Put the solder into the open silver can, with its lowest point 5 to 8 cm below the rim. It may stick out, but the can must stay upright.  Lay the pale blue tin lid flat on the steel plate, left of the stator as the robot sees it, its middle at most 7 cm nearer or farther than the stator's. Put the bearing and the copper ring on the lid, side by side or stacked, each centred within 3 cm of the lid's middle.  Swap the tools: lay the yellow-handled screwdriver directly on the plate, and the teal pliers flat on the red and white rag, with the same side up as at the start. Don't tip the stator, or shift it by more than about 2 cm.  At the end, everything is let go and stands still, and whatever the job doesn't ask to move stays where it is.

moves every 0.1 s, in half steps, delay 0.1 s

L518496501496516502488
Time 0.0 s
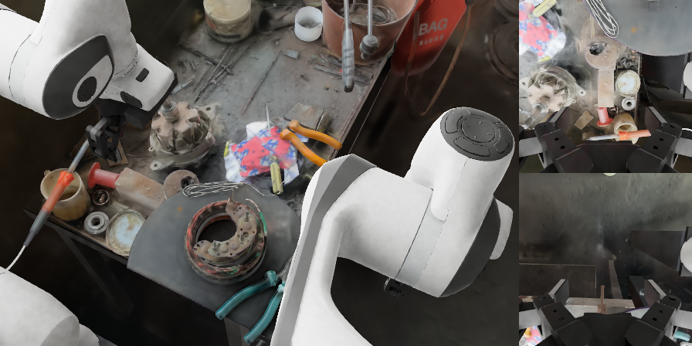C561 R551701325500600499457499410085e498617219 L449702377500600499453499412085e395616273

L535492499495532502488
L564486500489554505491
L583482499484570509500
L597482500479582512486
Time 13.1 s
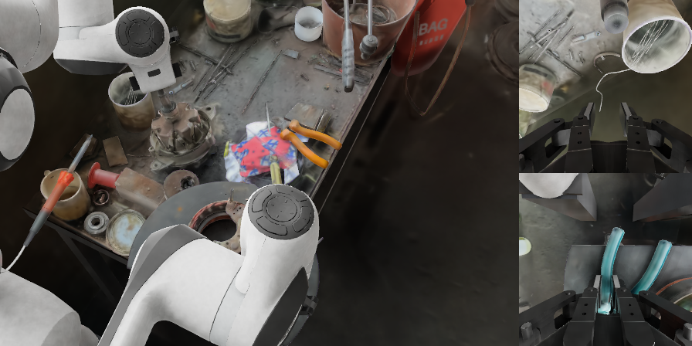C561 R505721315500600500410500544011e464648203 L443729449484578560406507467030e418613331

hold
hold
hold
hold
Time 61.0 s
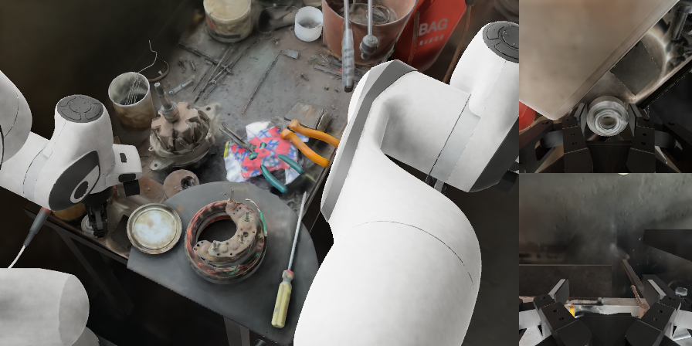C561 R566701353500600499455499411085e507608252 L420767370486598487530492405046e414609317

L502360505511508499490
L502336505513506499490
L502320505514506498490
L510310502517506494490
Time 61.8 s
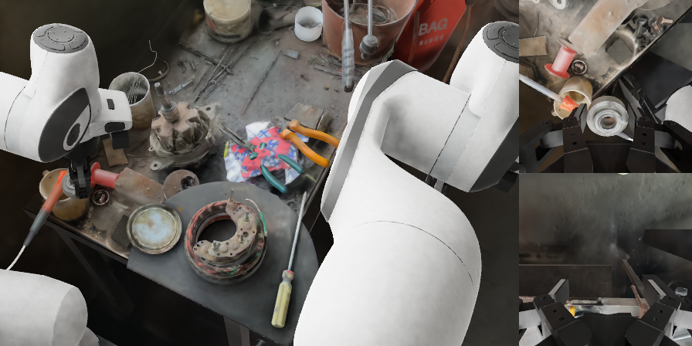C561 R566701353500600499455499411085e507608252 L422725371484598491529496404046e408615271

L591362443516510493490
L616404421515508495490
L629438408515506495490
L630472403514504498490
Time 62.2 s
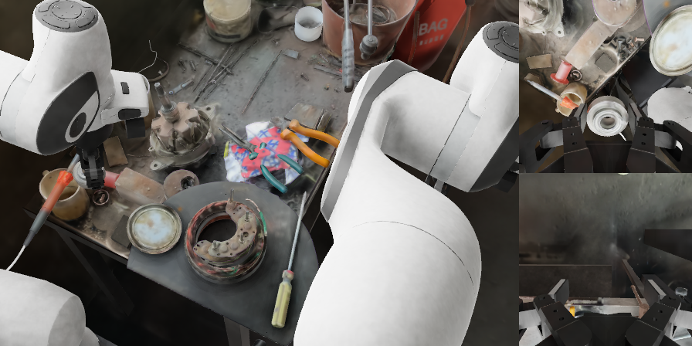C561 R566701353500600499455500411085e507608252 L436706363486599496525499403046e402624257

L622490407514504496490
L599514422512502497490
L578532436509500496490
L544528462507498497490
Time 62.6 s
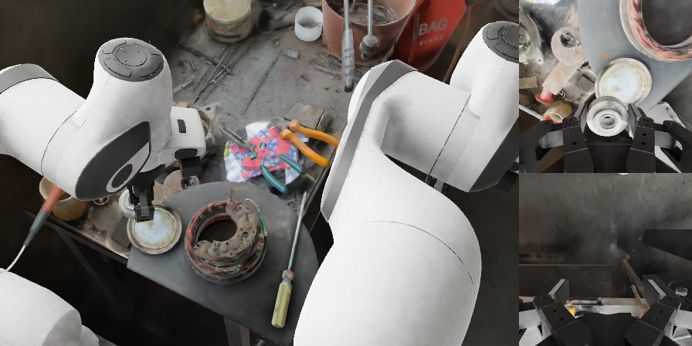C561 R566701353500600499455500411085e507608252 L455706349486599499523503403046e397628252

L520520486509498496490
L506510504508498494490
L502504510508498494490
L502502510507500492490
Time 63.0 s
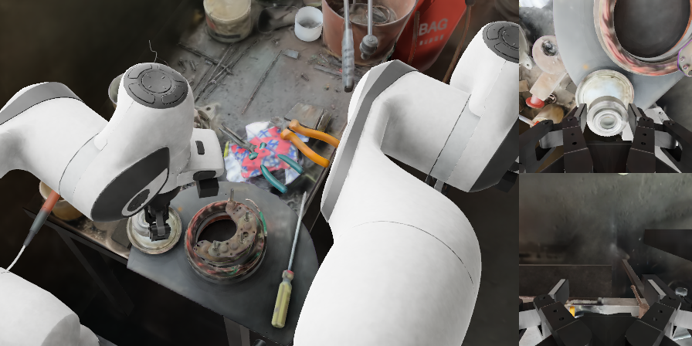C561 R566701353500600499455500411085e507608252 L459709345484599499523503403046e396628252

L503502512507500492490
L502500508508500494490
L499500503506500495490
L497498499
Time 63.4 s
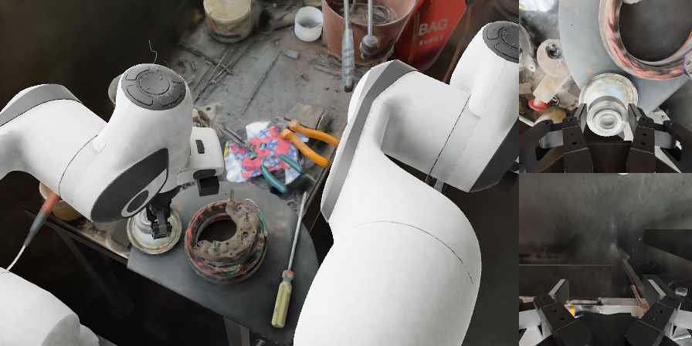C561 R566701353500600499455500411085e507608252 L460709346486599501523504403046e395628252

L497496499
L497496499
hold
hold
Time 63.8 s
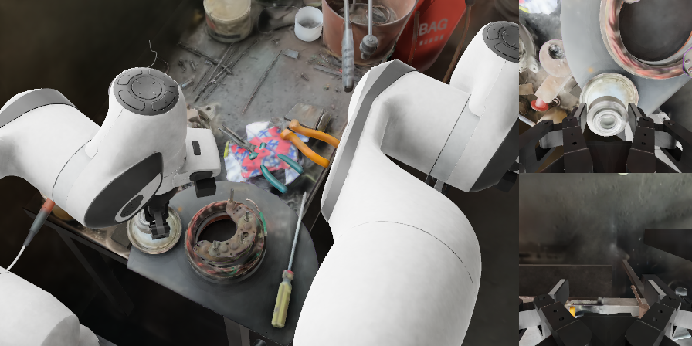C561 R566701353500600499455500411085e507608252 L459709346488599503523506403046e394630251

hold
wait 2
L502522499
L504544498
L505550498
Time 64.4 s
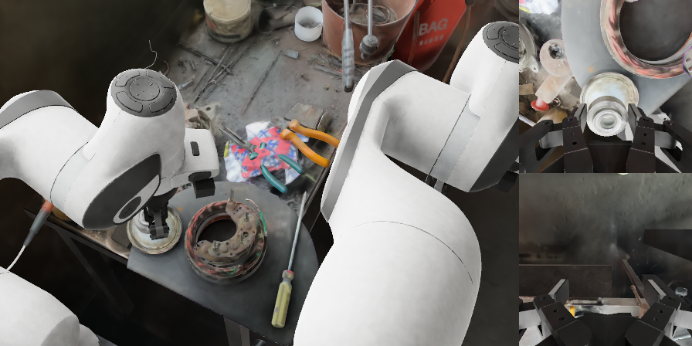C561 R566701353500600499455500411085e507608252 L459710346488599504523506403046e393630250

L504546498
L504530500
L504516500
L507506501
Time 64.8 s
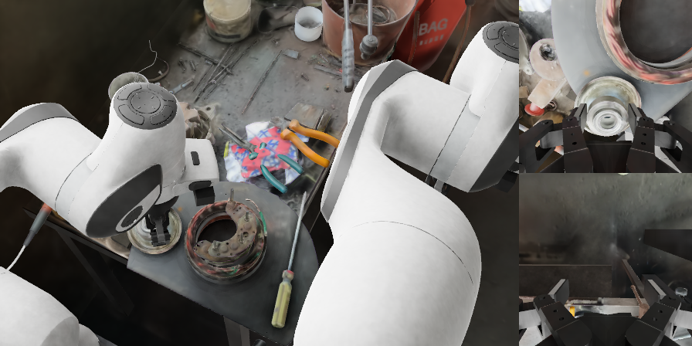C561 R566701353500600499455500411085e507608252 L459715346488599503523506403046e393629251

L507504501
L507504501499500503514
L506502499499500503513
L506502499499500503513
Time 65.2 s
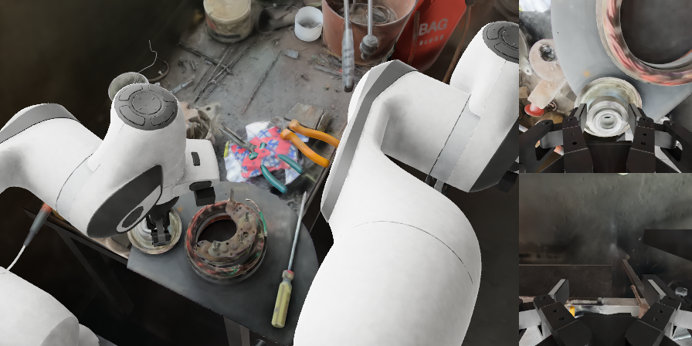C561 R566701353500600499455500411085e507608252 L459716346488599503523506403049e394629252

L504500500499500503508
L504498500
L504498500
hold
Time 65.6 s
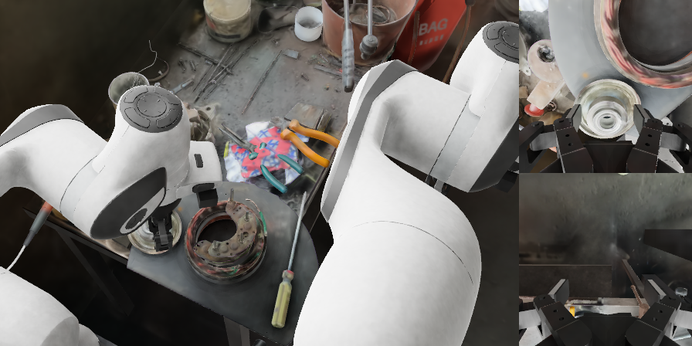C561 R566701353500600499455500411085e507608252 L460716346487599503523506403059e394628252

hold
hold
hold
L496498502
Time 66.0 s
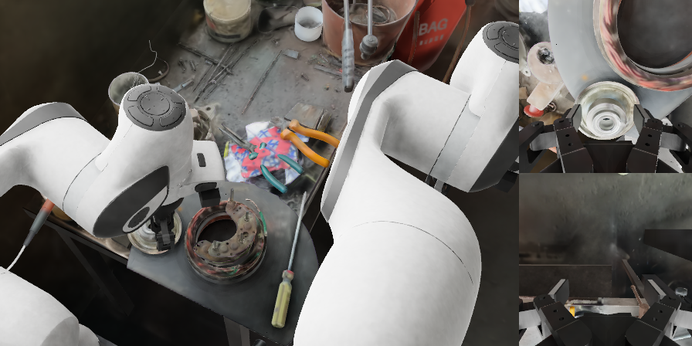C561 R566701353500600499455500411085e507608252 L460716346487599503523506403059e395628253

L496498502
L496498502
L496498502
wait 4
L497474499
L497448499
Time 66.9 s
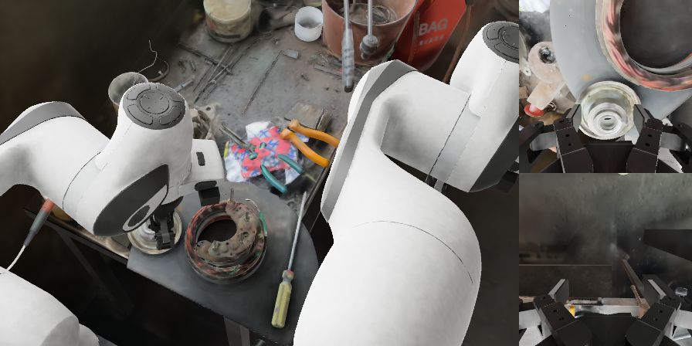C561 R566701353500600499455500411085e507608252 L460716346487599503524506403059e395628253

L466440527497506499500
L434442557497510497500
L397460587495516494500
L375480601491518491500
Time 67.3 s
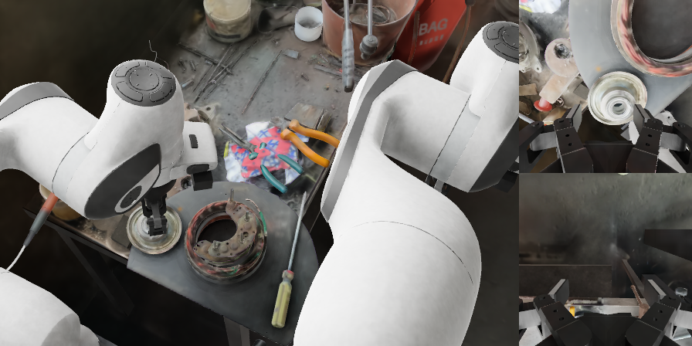C561 R566701353500600499455500411085e507608252 L456709351488599503521505402059e396628253

L367508604491520491500
L373532606491522489500
L390576596491524491489
L404614583490524492489
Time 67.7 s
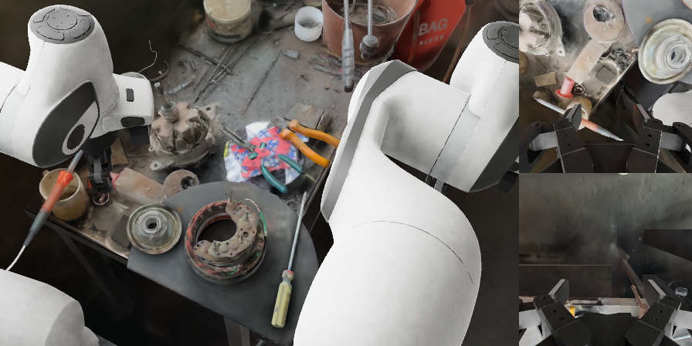C561 R566701353500600499455500411085e507608252 L436707367493600500514502401058e399625256

L424650561490524493474
L439672545490522493483
L456670529500520500484
L465662520507516506493
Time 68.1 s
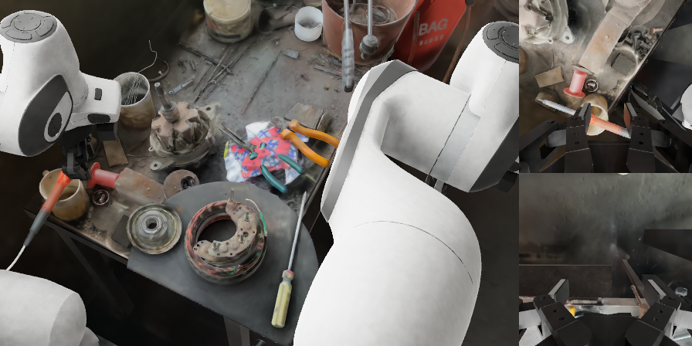C561 R566701353500600499455500411085e507608252 L424725377496600498505498400035e404616270

L478638510517514512491
L486618502523512516491
L494598496528508518491
L504586494529506515500
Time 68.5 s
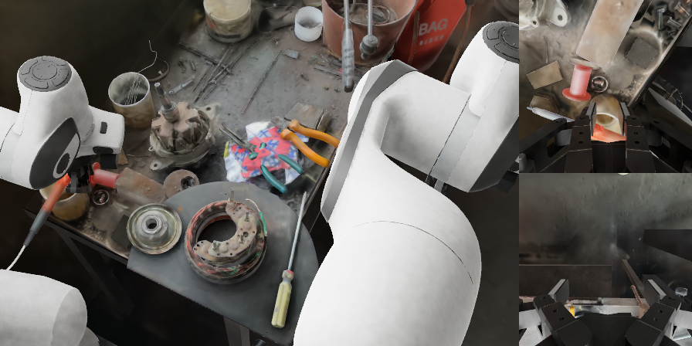C561 R566701353500600499455500411085e507608252 L419744380489599506500506400024e407610286

L514582492532504512500e453492614
L520586491535504510500e498492631
L526590486529502506500e530494638
L528592480521504503500e547498646
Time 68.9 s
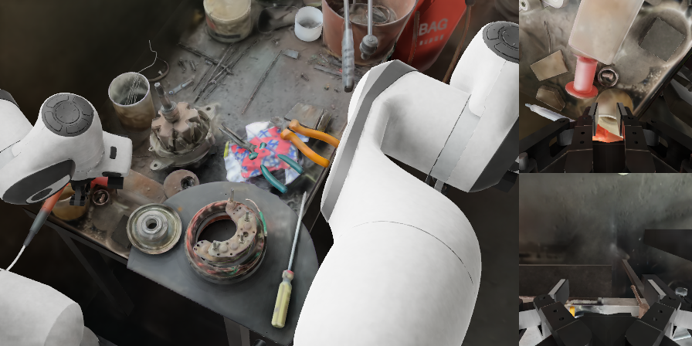C561 R566701353500600499455500411085e507608252 L416751382479596521497520402022e402609297

L529586482511502499500e551502641
L525578488e550506633
L522556495498502495500
L522538499495502494500
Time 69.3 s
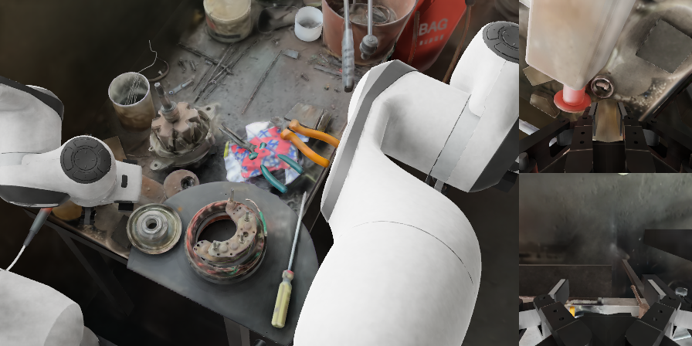C561 R566701353500600499455500411085e507608252 L417761380476593529496529404022e406609310

L521522497495504494500
L522514495497504493500
L523510492497504493500
L522508490497504493500
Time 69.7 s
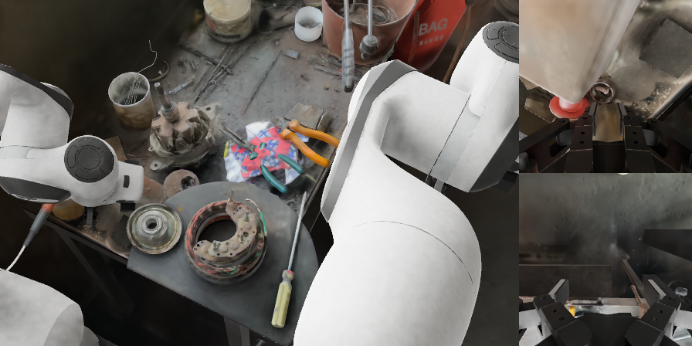C561 R566701353500600499455500411085e507608252 L417763381476593528496528404022e409609317

L517508490498504495500
L512506492
L506504495
hold
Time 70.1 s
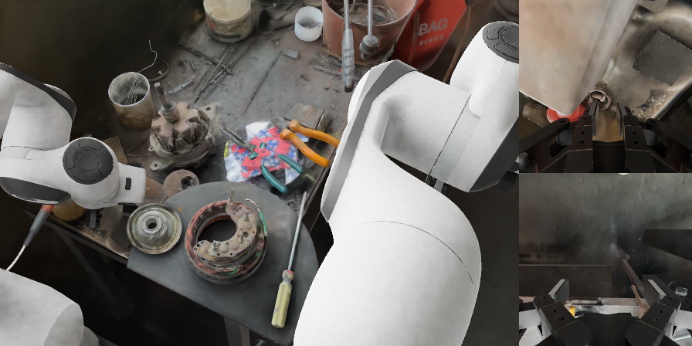C561 R566701353500600499455500411085e507608252 L420764380479594527495527404022e409609318

hold
hold
hold
hold
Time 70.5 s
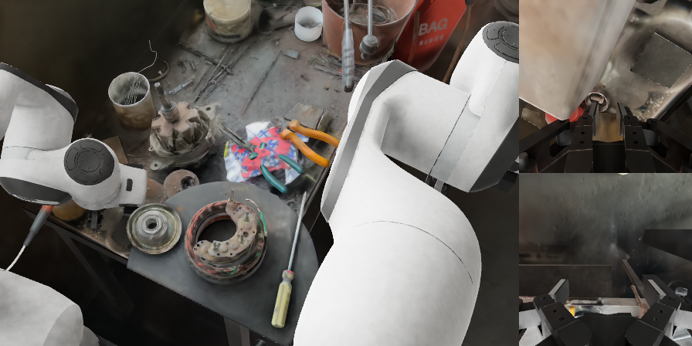C561 R566701353500600499455500411085e507608252 L420765379479594527495527404022e409609318

hold
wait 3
L499508503498500501500
L495518504496500502500
L492526506492500502500
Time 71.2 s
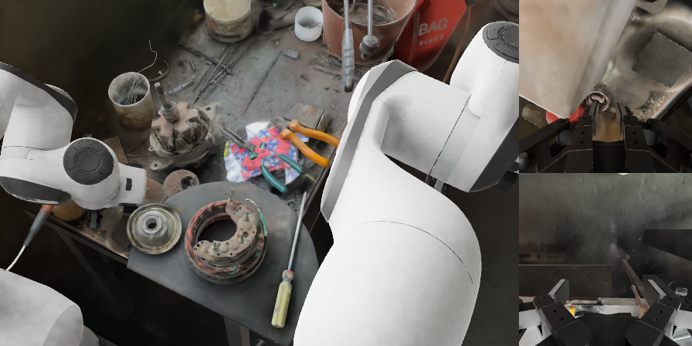C561 R566701353500600499455500411085e507608252 L420765380479594527495527404022e410610319

L492532506490498502500
L494528505492498502500
L497520503494500501500
L499514503
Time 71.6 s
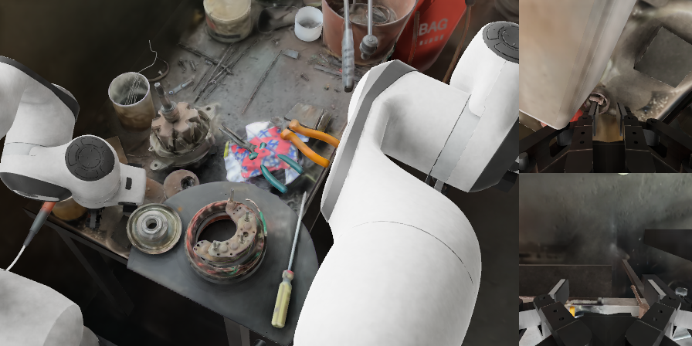C561 R566701353500600499455500411085e507608252 L419768380478594525495524403022e411611323

L501508502
L501504502
hold
hold
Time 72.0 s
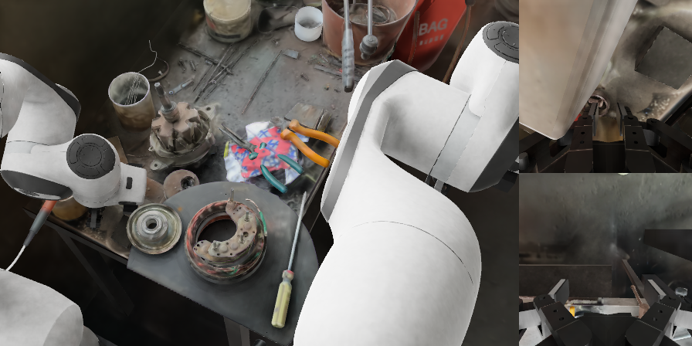C561 R566701353500600499455500411085e507608252 L419769381478595524495523403022e412611326

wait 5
L500502500
L500504500
L498506501
L498506501498500501500
L499508503
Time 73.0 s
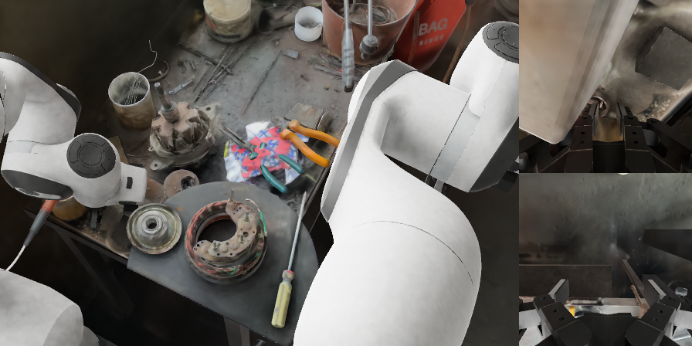C561 R566701353500600499455500411085e507608252 L419769381478595523495522403022e412611327

L499508503
L501506502
hold
hold
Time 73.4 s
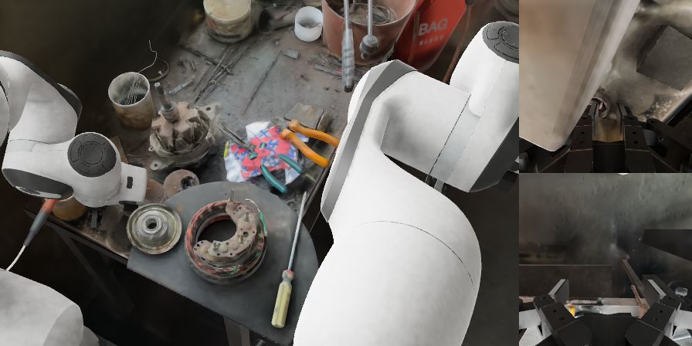C561 R566701353500600499455500411085e507608252 L418770381478595522495522403022e413612328

hold
L499502498500500500478
L499502498500500500478
L499504498500500500480
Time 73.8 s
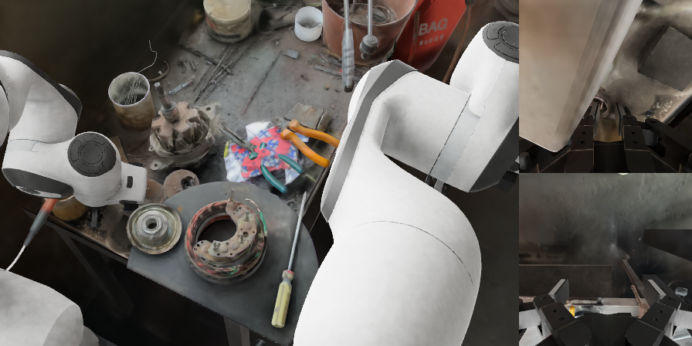C561 R566701353500600499455500411085e507608252 L419770381478595522495522403016e413612328

L498504495498500501489
L498504495498500501495
L498504495498500501495
L498504495498500501495
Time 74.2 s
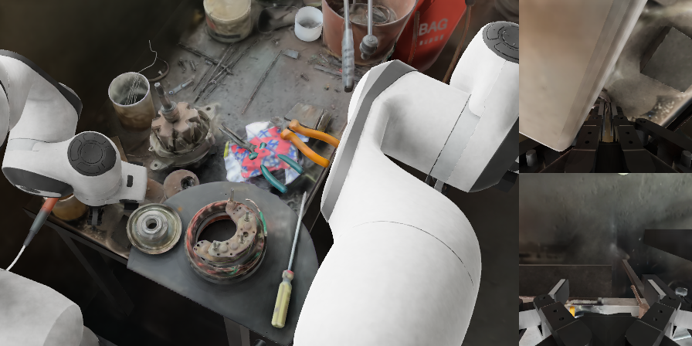C561 R566701353500600499455500411085e507608252 L419770382479595523496522403005e413612328

L498504495
L498504495
L498504495
L498504495
L498504495
L498504495
L498504495
L498504495
L498494495500500500495
L498484492504500500495
L498470490
L498456490508500498495
L499428489498500492495
L498402492488500488495
L495382494479500483495e394484291
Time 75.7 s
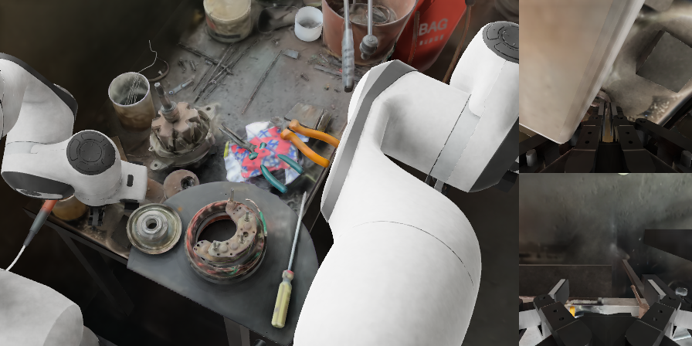C561 R566701353500600500455500411085e507608252 L420768381480596521497521402005e411611324

L492366488472502478495e367498275
L504350474468504473495e344518268
L521340460463506466495e333536279
L542326448466510463495e333558288
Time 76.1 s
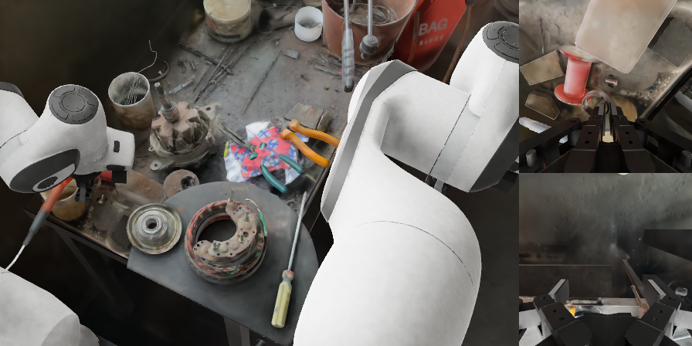C561 R566701353500600500455500411085e507608252 L415755384481598509502510400005e402609307

L553316447473510466495
L558312449486510474496
L557312447493510479496
L565320435500508487496
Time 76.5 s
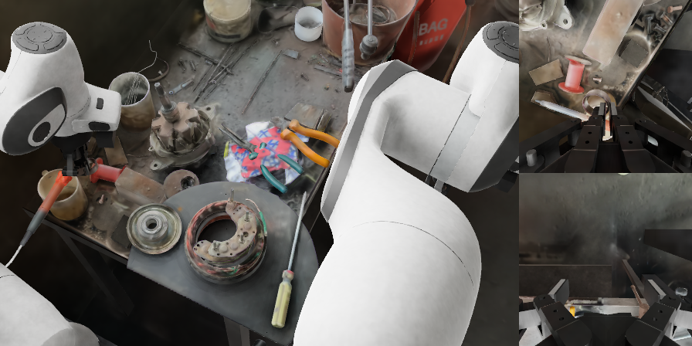C561 R566701353500600500455500411085e507608252 L421730380493600496502496400005e385615284

L571328424505506491496
L584360400513502499496
L593388381519498502496
L598426363524494504496
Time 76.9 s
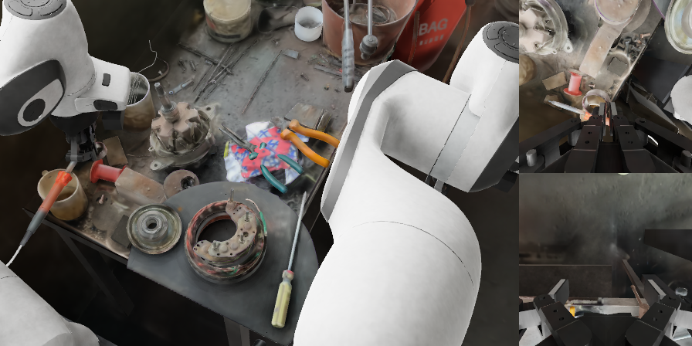C561 R566701353500600500455500411085e507608252 L432707373494600500501500400005e376623271

L596454353527492507496
L586488355526492508496
L576510364521492508496
L557532388512494508496
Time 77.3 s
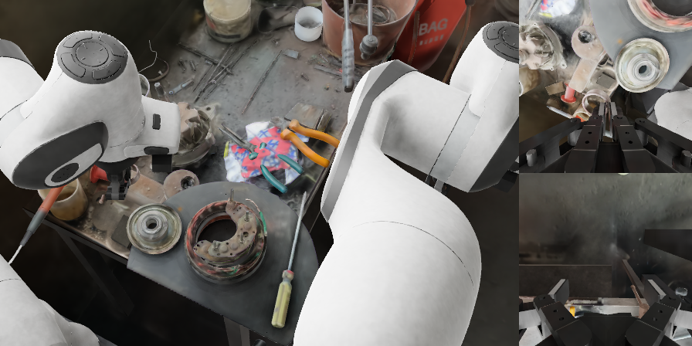C561 R566701353500600500455500411085e507608252 L450699354488598513503514401005e371631264

L544546408503494507496e492512493
L519538441497496503496e497508493
L503526468
L495512485
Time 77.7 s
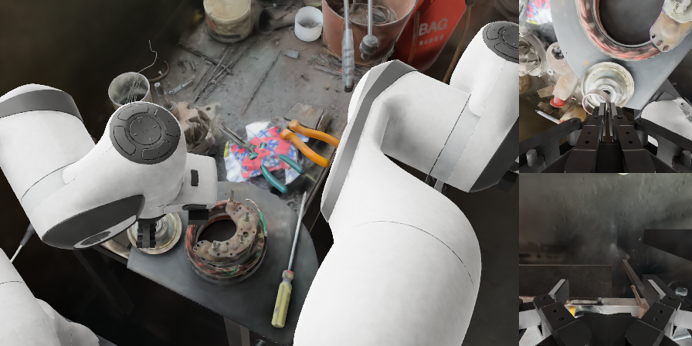C561 R566701353500600500455500411085e507608252 L457704342483597517504518402005e370632264

L495506489
L496504491
L496504491
L495502494
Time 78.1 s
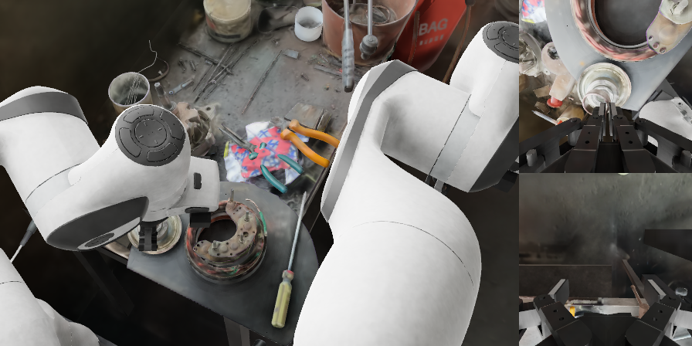C561 R566701353500600500455500411085e507608252 L458705341482597516505517401004e371631264

L491502495
L492500497
L493500499
L496498500
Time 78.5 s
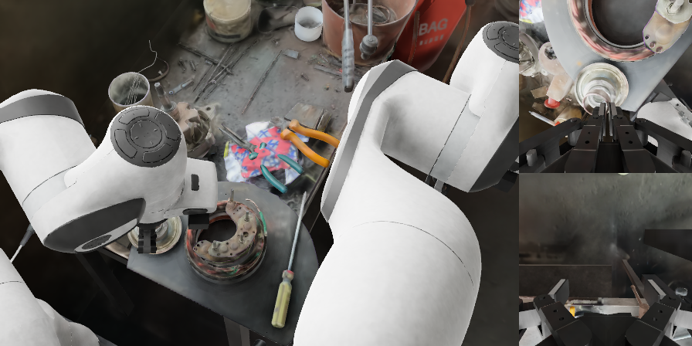C561 R566701353500600500455500411085e507608252 L457705341484598515505516401004e370632263

hold
hold
hold
hold
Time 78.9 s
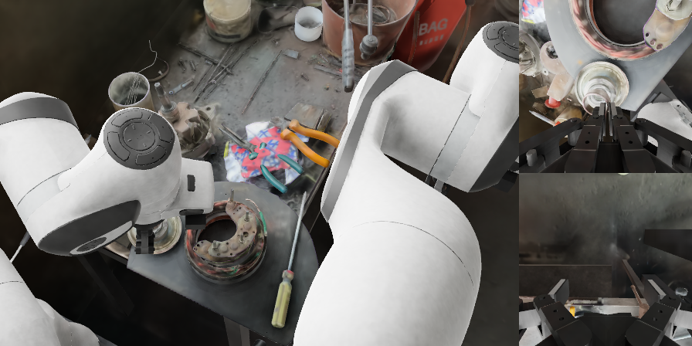C561 R566701353500600500455500411085e507608252 L457705341485598516506517402004e369634262

hold
L500508500507504506496
L498514501517504508496
L498522501525506511496
L500524504529506511496
L501522506526504508496
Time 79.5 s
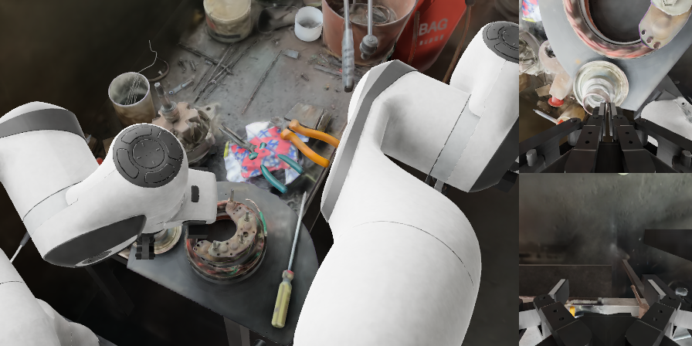C561 R566701353500600500455500411085e507608252 L457707340481596521503521402004e369634261

L501520506520502504496
L501516506512502503496
L503512507510500502496
L505508506507500501496
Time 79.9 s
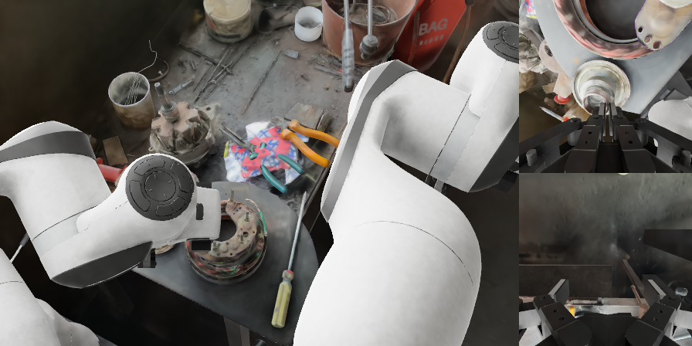C561 R566701353500600500455500411085e507608252 L456710340478594526500527404004e370635259

L507506506507500501496
L507506506507500501496
L507506506507500501496
L507504506507500501496
L507504506507500501496
L505504502
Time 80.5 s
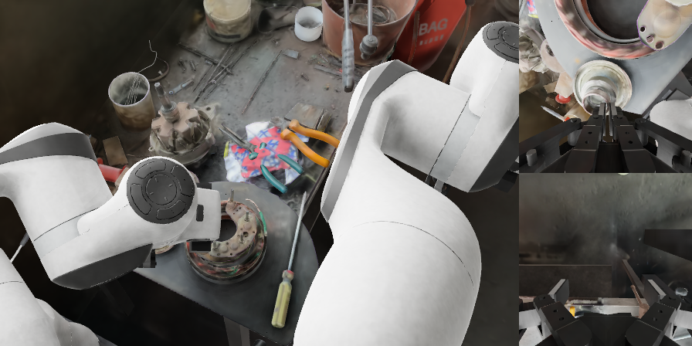C561 R566701353500600500455500411085e507608252 L456711341477593528500529404004e369635260

L504504500
L504504500
L503504501
hold
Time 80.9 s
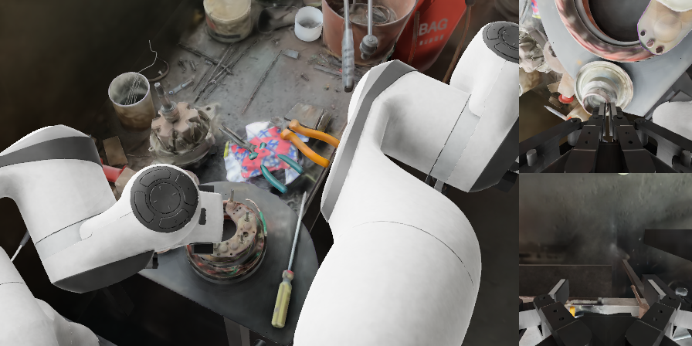C561 R566701353500600500455500411085e507608252 L456711341477593530500531405004e369634261

hold
hold
L500504500497500499515
L500504500497500499515
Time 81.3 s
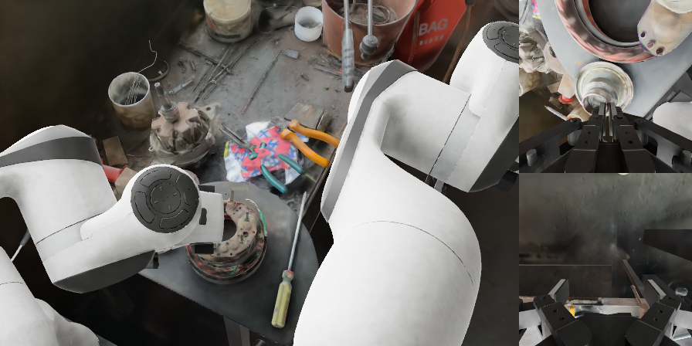C561 R566701353500600500455500411085e507608252 L457711341477593530500531405005e369634261

L500504500497500499514
L499502498497500499506
hold
hold
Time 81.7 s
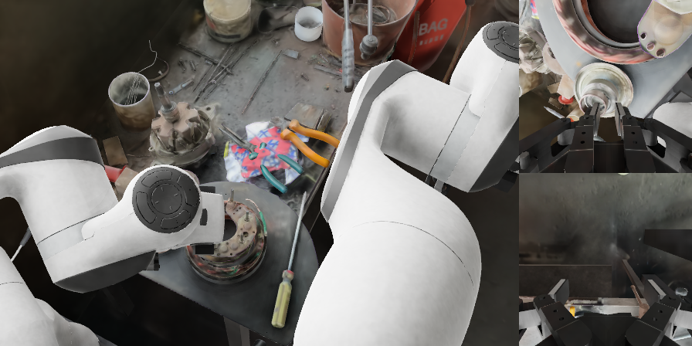C561 R566701353500600500455500411085e507608252 L457712341477593530500531405019e369634261

hold
hold
hold
hold
hold
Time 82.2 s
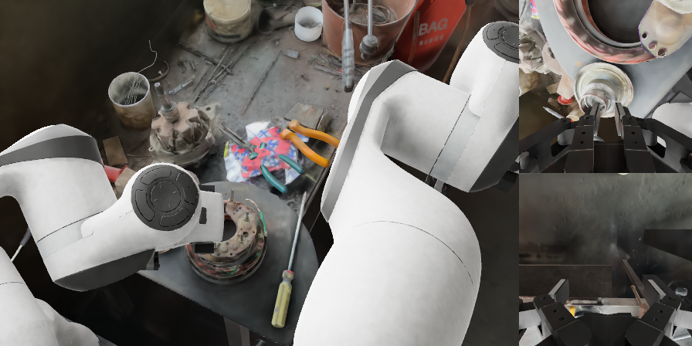C561 R566701353500600500455500411085e507608252 L457712341478593529500530405019e369634261

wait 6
L497490499502500499500
L498482501505500496500
L498474501506500495500
L496468502508500494500
L496474500506500495500
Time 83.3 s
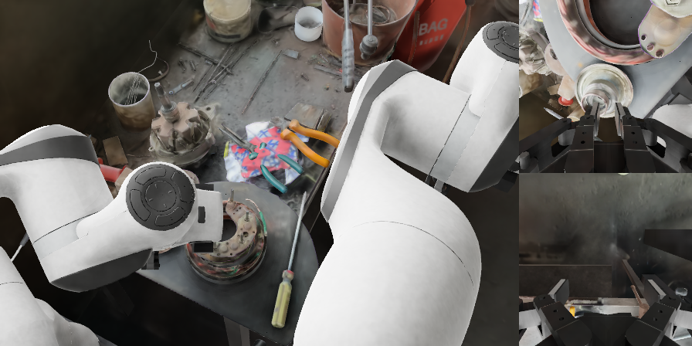C561 R566701353500600500455500411085e507608252 L457710341480593530501531405019e368635261

L495480498
L495486498
L495490498
L495494498
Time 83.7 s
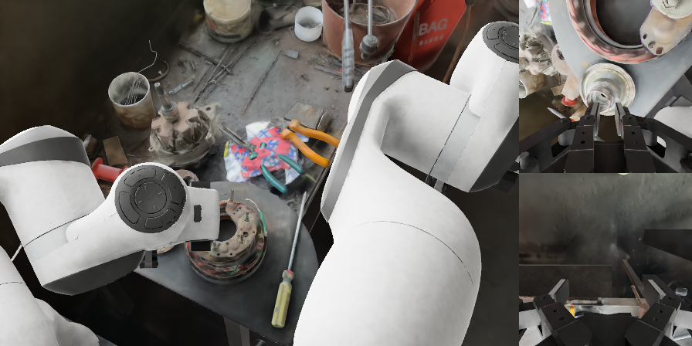C561 R566701353500600500455500411085e507608252 L457708341482593532502533406019e366638259

L496494500
L496494500
L498496501
L499496503
